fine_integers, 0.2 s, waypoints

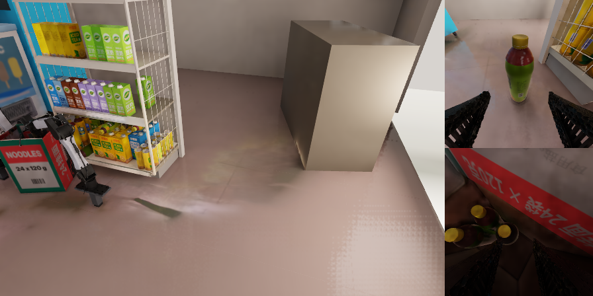R 133 66 181, 38 52 -76, 83 -56 4, 50. L 377 323 69, 90 -23 -38, -25 -97 0, 93. Camera -907 -1571 1074, 80 27 -53, 32 -95 0
13343,6572,18060,-23739,-12876,-8998,5041,37738,32300,6896,24760,-3165,16638,9347

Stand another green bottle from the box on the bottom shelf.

11954,8773,18161,-22632,-13070,-9074,4882,37718,32296,6887,24765,-3164,16627,9400
